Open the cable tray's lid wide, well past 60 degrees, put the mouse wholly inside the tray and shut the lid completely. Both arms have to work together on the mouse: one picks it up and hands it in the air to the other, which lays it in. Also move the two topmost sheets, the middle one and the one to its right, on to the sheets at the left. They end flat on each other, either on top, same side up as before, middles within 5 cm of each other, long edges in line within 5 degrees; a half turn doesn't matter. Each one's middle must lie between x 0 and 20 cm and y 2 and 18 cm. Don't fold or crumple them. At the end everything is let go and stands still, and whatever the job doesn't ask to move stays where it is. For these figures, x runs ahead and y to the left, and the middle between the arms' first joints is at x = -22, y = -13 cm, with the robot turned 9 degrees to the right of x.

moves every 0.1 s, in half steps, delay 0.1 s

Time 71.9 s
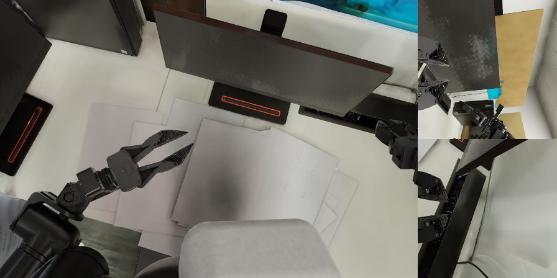C578 R605742316493576565599500511019e626676196 L487708297589499546546518413022e391686195

L512518516537502524500e494512534
L515518511539504525500e492512535
L518518508541504525500e493510537
L521518501543508524500e493510537
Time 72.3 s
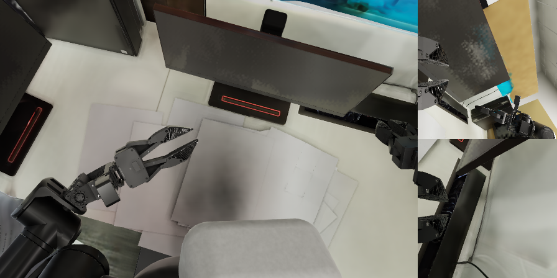C578 R605742316493576565599500511019e626676196 L490712300589502545538550422022e389688202

L523522494545512524500e493508539
L522524488545514524500e492506541
L522530480543518524500e491504539
L520536474543520524500e494504541
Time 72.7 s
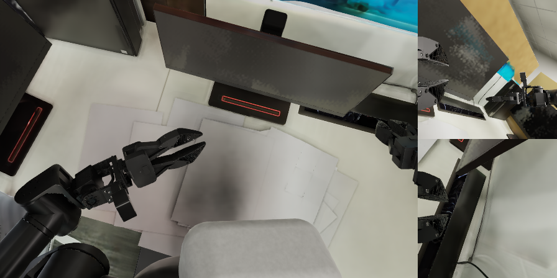C578 R605742316493576565599500511019e626676196 L495717297593504537520578441022e388690210

L517544469543522522500e494502541
L514552464539526523500e494500541
L506560459537528524500e494500541
L498564459534530522500e494498541
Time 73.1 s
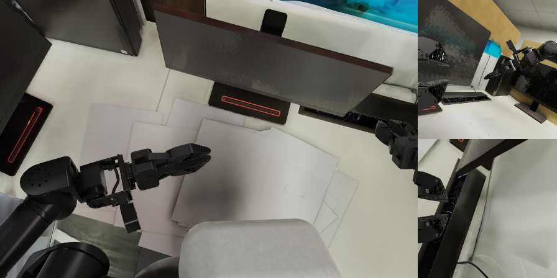C578 R605742316493576565599500511019e626676196 L498727289597512522496594466022e386690217

L487572458529530524500e493496539
L478576460527530524500e495494536
L467578461522530523500e495494536
L458580465518530524500e495494536
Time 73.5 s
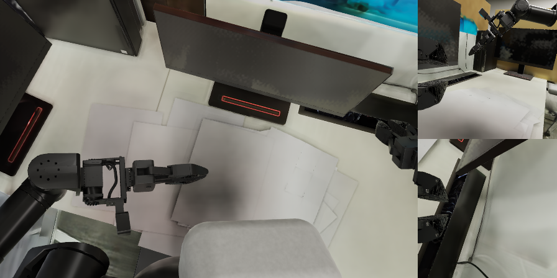C578 R605742316493576565599500511019e626676196 L494743280597526504475596488022e385689224

L451578471516528525500e496492534
L447574476512526524500e497492530
L441568480510524522500e497492528
L438562484507520521500e496492524
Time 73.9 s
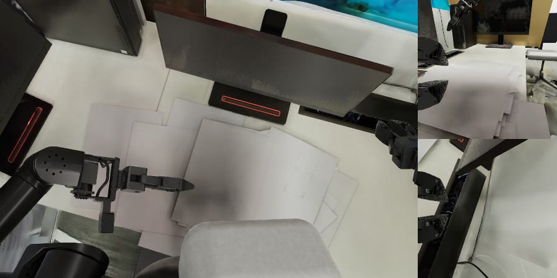C578 R605742316493576565599500511019e626676196 L483758274590542489458591504022e384688230

L441554488507518519500e497492519
L446546491504516517500e498492517
L451536494502512516500e498494515
L458528496501510512500e497494511
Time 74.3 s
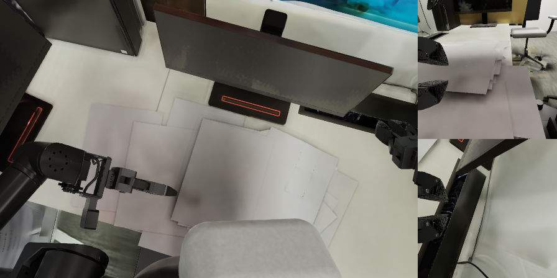C578 R605742316493576565599500511019e626676196 L472768272582554481448584513022e384686234

L470520497502506508500e498496509
L484512500501504506500e499496504
L492504500e499498502
hold
